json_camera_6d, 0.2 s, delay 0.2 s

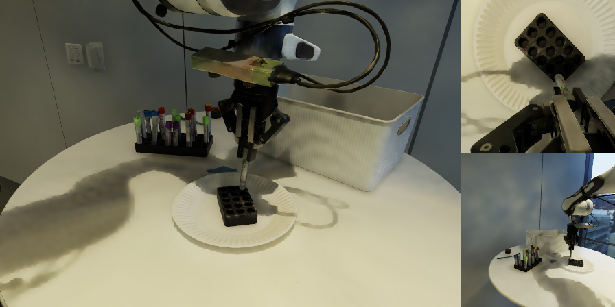R 30 -2 566, -10 91 41, -81 -31 49, 16. Camera 346, 3 -90 -44
{"arm": {"position": [0.030, -0.002, 0.566], "rotation": [-0.577, 0.280, -0.767, -0.810, -0.314, 0.495], "gripper": 0.016}}

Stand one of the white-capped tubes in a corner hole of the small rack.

{"arm": {"position": [0.028, 0.004, 0.569], "rotation": [-0.579, 0.286, -0.764, -0.809, -0.319, 0.494], "gripper": 0.000}}
